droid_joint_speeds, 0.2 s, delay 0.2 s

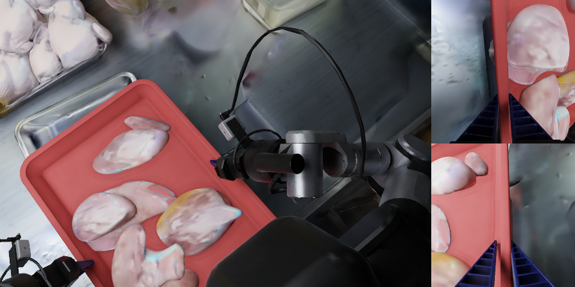R joints -20 -51 15 -148 -41 86 -27, 355 -142 139, 61 30 -74, 6 -94 -33, 22. L joints -70 98 -76 -109 130 51 75, 333 234 140, 11 -54 -84, 3 -84 54, 17. Camera 141 23 1026, 26 -20 -94, -61 -79 0

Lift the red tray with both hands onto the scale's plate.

[0.06, -0.01, -0.03, -0.01, 0.00, -0.06, -0.01, 0.64, -0.02, -0.01, 0.00, -0.02, -0.07, 0.00, -0.06, 0.66]
